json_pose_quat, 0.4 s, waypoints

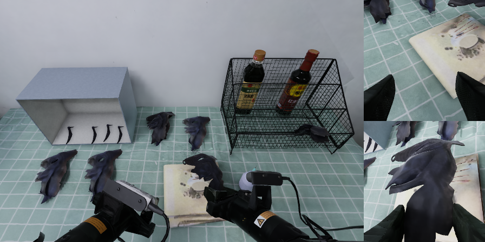R 222 -54 107, 69 42 -59, 17 -88 -43, 47. L 215 125 104, 70 -39 -60, -48 -88 1, 63. Camera 26 38 561, 69 -2 -72, -2 -100 1
{"right": {"position": [0.222, -0.054, 0.107], "rotation": [0.240, -0.890, 0.007, -0.386], "gripper": 0.047}, "left": {"position": [0.215, 0.125, 0.104], "rotation": [0.116, 0.869, -0.217, 0.430], "gripper": 0.063}}

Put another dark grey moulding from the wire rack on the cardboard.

{"right": {"position": [0.207, -0.021, 0.061], "rotation": [0.082, -0.892, -0.064, -0.440], "gripper": 0.042}, "left": {"position": [0.214, 0.125, 0.104], "rotation": [0.115, 0.868, -0.216, 0.432], "gripper": 0.064}}
